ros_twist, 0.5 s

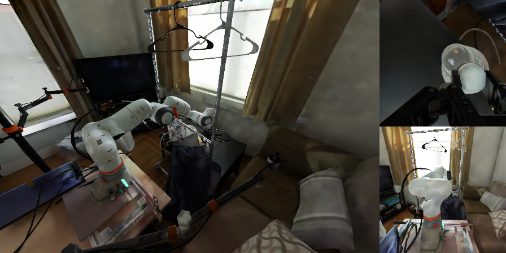R 709 -161 218, -16 -13 -98, -69 72 2, 29. Camera -76 -652 1068, 61 55 -57, 67 -74 0

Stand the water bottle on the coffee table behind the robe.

twist: {linear: {x: 0.001, y: -0.037, z: -0.019}, angular: {x: 0.00, y: -0.01, z: 0.07}}
gripper: {position: 0.000}
